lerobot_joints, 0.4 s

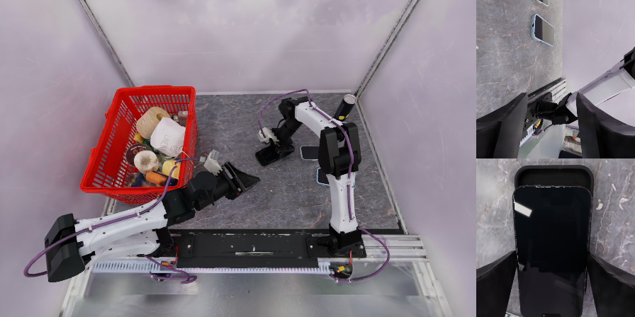R joints 17 132 109 -73 -31 -101, 393 -121 36, -24 48 -85, 90 44 0, 72. L joints -61 57 31 7 -10 -77, 171 -6 204, 61 -73 -31, -1 -40 92, 48. Camera -109 17 851, 49 3 -87, 1 -100 -3
{"right_j1.pos": 16.5, "right_j2.pos": 132.3, "right_j3.pos": 108.9, "right_j4.pos": -72.5, "right_j5.pos": -31.4, "right_j6.pos": -100.8, "right_grip.pos": 85, "left_j1.pos": -60.9, "left_j2.pos": 56.6, "left_j3.pos": 31.2, "left_j4.pos": 7.1, "left_j5.pos": -10.5, "left_j6.pos": -77.4, "left_grip.pos": 57}

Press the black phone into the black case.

{"right_j1.pos": 16.7, "right_j2.pos": 130.9, "right_j3.pos": 109.0, "right_j4.pos": -72.6, "right_j5.pos": -31.3, "right_j6.pos": -100.8, "right_grip.pos": 36, "left_j1.pos": -60.9, "left_j2.pos": 56.6, "left_j3.pos": 31.2, "left_j4.pos": 7.1, "left_j5.pos": -10.5, "left_j6.pos": -77.4, "left_grip.pos": 57}
